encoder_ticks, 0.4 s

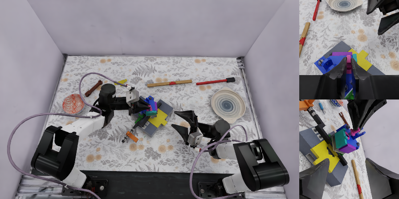R joints 12 95 17 80 -68 -51, 282 -96 151, 18 98 1, 58 -12 81, 65. L joints -19 99 51 31 63 16, 343 30 165, 12 -98 -14, -99 -12 -2, 7. Camera -5 10 909, 46 2 -89, 2 -100 0
2179,3128,2245,2956,1276,1465,65,1826,3179,2630,2399,2764,2233,7

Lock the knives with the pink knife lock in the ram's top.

2179,3128,2245,2956,1276,1465,64,1822,3181,2621,2409,2758,2232,0
